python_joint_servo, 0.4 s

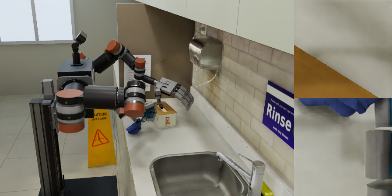R joints -2 81 135 112 141 59 128, 364 -90 64, -3 -4 -100, -92 -38 5, 0, tips -100 -77 127, -86 -91 120, -50 -87 90, -26 -103 87. L joints -40 109 -154 67 -50 -30 106, 578 34 117, 18 35 -92, 97 -21 11, 144, tips -104 36 147, -158 206 126, -126 220 127, -95 235 127. Camera 173 -1768 840, 13 93 -34, 99 -14 0
right.servo_j([-0.030, 1.407, 2.351, 1.962, 2.461, 1.035, 2.234])
right.gripper.move(0.000)
right.move_thumb(-0.100, -0.077, 0.127)
right.move_index(-0.086, -0.091, 0.120)
right.move_middle(-0.050, -0.087, 0.090)
right.move_ring(-0.026, -0.103, 0.087)
left.servo_j([-0.700, 1.899, -2.680, 1.162, -0.867, -0.527, 1.845])
left.gripper.move(0.144)
left.move_thumb(-0.104, 0.036, 0.147)
left.move_index(-0.158, 0.206, 0.126)
left.move_middle(-0.126, 0.220, 0.127)
left.move_ring(-0.095, 0.235, 0.127)

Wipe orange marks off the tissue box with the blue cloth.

right.servo_j([0.005, 1.404, 2.311, 1.954, 2.426, 1.032, 2.300])
right.move_thumb(-0.100, -0.076, 0.127)
right.move_index(-0.086, -0.091, 0.121)
right.move_middle(-0.050, -0.086, 0.089)
left.move_thumb(-0.104, 0.037, 0.147)
left.move_index(-0.158, 0.207, 0.126)
left.move_ring(-0.095, 0.236, 0.126)
